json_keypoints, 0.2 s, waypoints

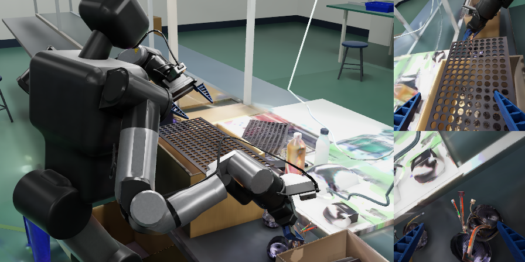R 286 -504 129, 65 -19 -74, -63 -68 -38, 100. L 336 -90 350, 2 -89 -45, -94 13 -31, 101. Camera -689 -1035 844, 68 63 -38, 68 -73 0
{"right": {"points": [208.2, -481.9, 218.2, 323.6, -463.5, 152.1, 247.7, -545.1, 106.5]}, "left": {"points": [333.6, 17.5, 403.9, 279.1, -81.5, 331.1, 393.1, -97.6, 368.2]}}

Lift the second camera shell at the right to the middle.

{"right": {"points": [208.1, -489.7, 216.2, 321.0, -475.6, 144.8, 235.7, -546.7, 97.8]}, "left": {"points": [333.1, 17.0, 403.6, 278.3, -82.0, 331.1, 392.4, -98.3, 368.1]}}
